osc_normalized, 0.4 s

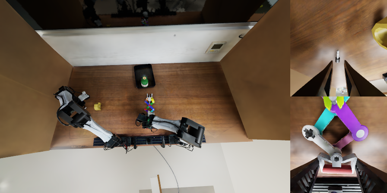R 119 -8 20, 3 -1 -100, -5 -100 1, 76. L 293 568 55, -11 7 -99, -52 -85 0, 27. Camera 28 26 910, 37 0 -93, -4 -100 -1

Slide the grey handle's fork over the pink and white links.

[0.002, 0.004, -0.003, 0.000, 0.000, 0.000, 0.26, 0.000, 0.000, 0.000, 0.000, 0.000, 0.000, 0.44]
